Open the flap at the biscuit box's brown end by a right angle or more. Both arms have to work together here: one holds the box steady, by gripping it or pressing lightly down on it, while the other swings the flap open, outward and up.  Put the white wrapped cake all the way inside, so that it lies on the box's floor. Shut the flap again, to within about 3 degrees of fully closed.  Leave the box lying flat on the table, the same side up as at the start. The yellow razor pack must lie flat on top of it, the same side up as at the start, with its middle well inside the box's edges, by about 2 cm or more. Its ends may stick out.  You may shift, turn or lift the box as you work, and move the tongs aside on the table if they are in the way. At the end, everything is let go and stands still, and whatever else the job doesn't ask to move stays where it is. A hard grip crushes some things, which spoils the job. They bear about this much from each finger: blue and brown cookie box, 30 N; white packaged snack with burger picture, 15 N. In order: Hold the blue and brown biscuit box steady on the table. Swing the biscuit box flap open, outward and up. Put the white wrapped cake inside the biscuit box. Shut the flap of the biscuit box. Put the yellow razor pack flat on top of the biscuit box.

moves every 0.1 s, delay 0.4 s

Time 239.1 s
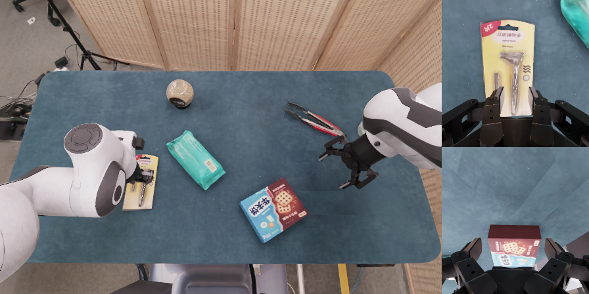C569 R580679297457586474552500415085e575554220 L438693293501600500600499496034e433545217

L500492499
L500493498
L500494497
L499496497
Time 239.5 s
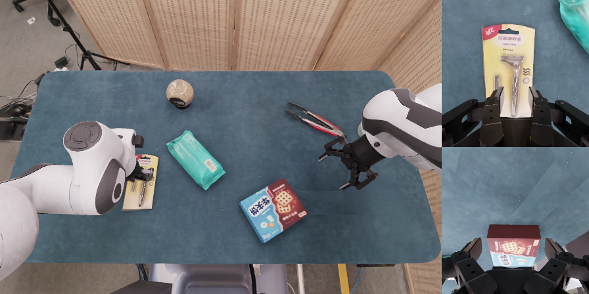C569 R580679296457586474552500415085e575554220 L438692295501600501600499497034e433545217

L499499497
L499501496
L499503496
L500503497
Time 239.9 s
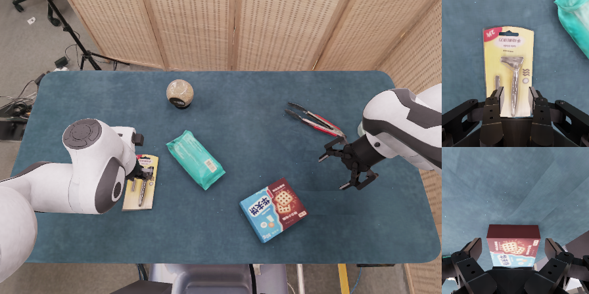C569 R580679296457586474552500414085e575554220 L439691295500600501600500497034e433545216

L500502499
hold
hold
hold
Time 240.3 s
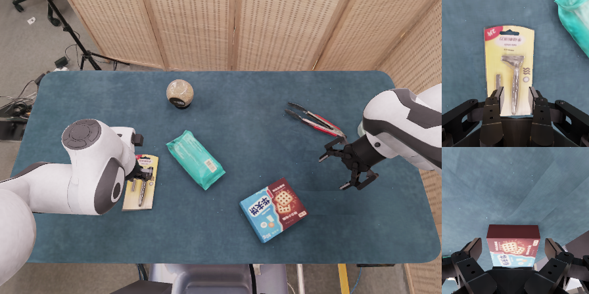C569 R580679296457586474552500414085e575554220 L438690294500600501600500497034e433544215

hold
hold
hold
hold
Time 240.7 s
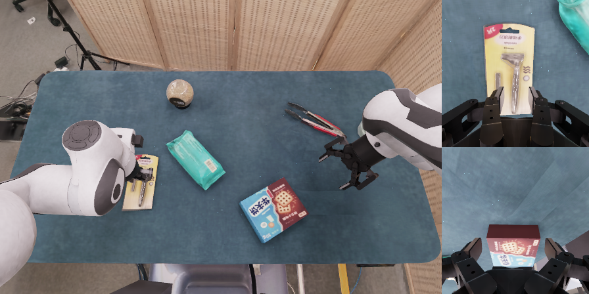C569 R580679296457586474552500414085e575554220 L438691294500600501600500497034e433544215

hold
L500515501
L500530503
L500530503
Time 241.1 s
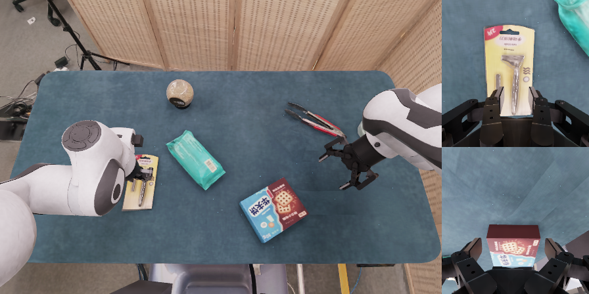C569 R580679296457586474552500414085e575554220 L438690294500600502600500497034e433545215

L501537503
L500540504
L500537505
L500532506
L502524507
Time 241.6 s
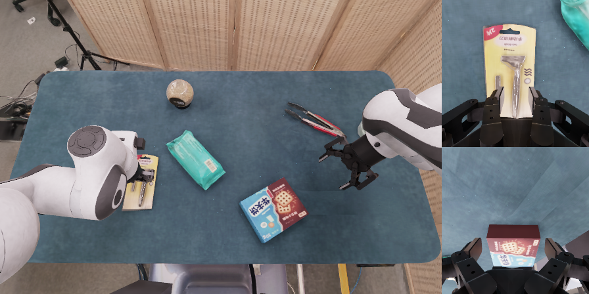C569 R580679296457586474552500414085e575554220 L438694294498600503600502496034e432545218

L502517509
L502512510
L501509510
L501508509
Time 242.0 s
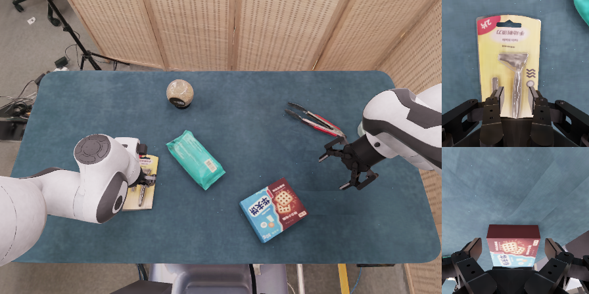C569 R580679296457586474552500414085e575554220 L438702293499600503600501496034e429548225

L500508509
L500508509
L501508508
L501507505499500500466
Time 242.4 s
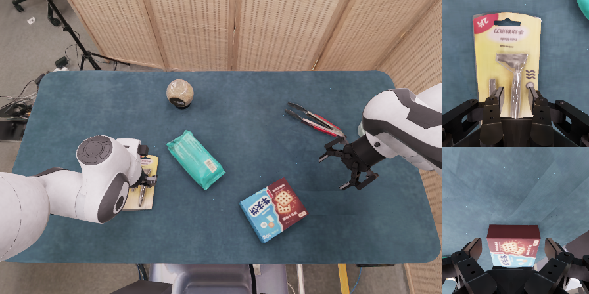C569 R580679296457586474552500414085e575554220 L438704293499600502600501496034e429549228

L501505503499500500466
L501502501500500500468
L500499500500500500484
L501500497500500500489
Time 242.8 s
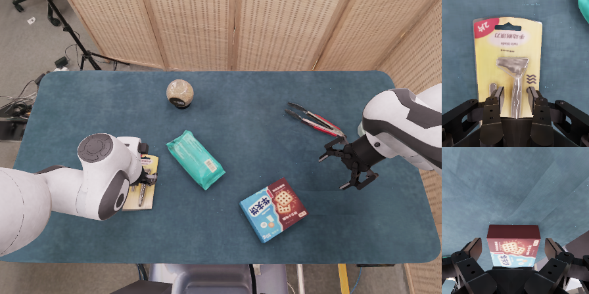C569 R580679296457586474552500414085e575554220 L438705295500600502600500496033e429550229

L501499497500500500489
L501499497500500500489
L501499497
L501499497
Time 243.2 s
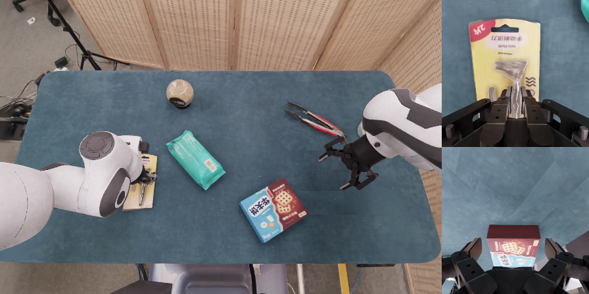C569 R580679296457586474552500414085e575554220 L438706296500600502600500497011e429551231

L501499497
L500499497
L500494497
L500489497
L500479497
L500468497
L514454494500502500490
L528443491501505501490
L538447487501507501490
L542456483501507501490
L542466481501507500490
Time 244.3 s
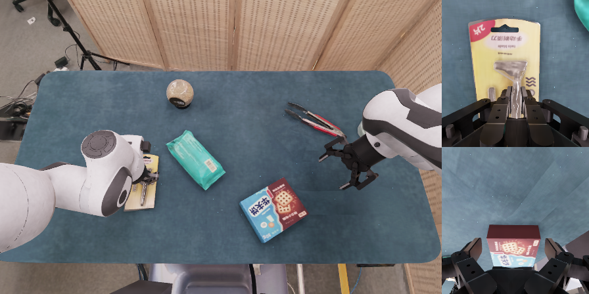C569 R580679296457586474552500414085e575554220 L440704296500600501600500497011e430550229

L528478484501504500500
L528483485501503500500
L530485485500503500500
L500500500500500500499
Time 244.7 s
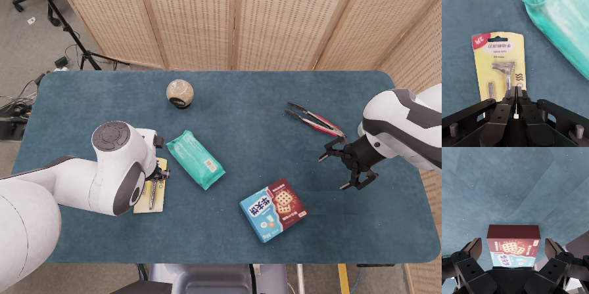C569 R580679296457586474552500414085e575554220 L454691294499600501599501490001e436545217

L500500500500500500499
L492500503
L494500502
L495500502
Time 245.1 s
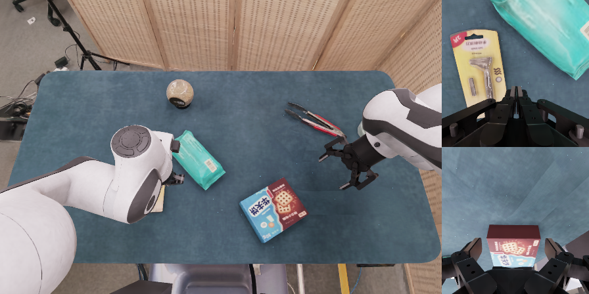C569 R580679296457586474552500414085e575554220 L463689290499600502599501485001e438544213

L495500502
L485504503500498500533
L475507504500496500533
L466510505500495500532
